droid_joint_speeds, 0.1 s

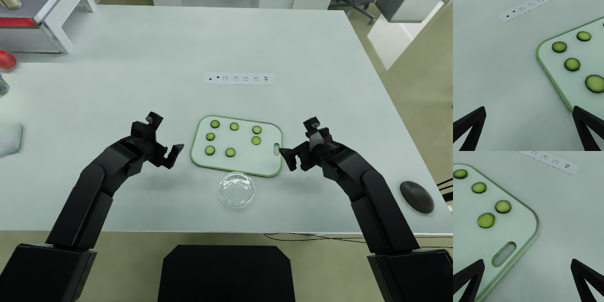R joints 0 19 7 -93 -13 24 35, 542 -194 60, 72 36 -60, 51 -85 11, 99. L joints 1 -19 -7 94 12 -24 -34, 547 192 69, 74 -36 -57, -52 -84 -13, 99. Torso joints 40. Base. Camera 218 22 577, 49 -1 -87, 1 -100 2

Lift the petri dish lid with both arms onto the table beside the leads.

[0.00, 0.23, 0.20, -0.01, -0.30, 0.53, -0.03, 0.00, 0.00, -0.20, -0.20, 0.03, 0.26, -0.50, 0.01, 0.01, 0.000, 0.000, 0.000, 0.00]
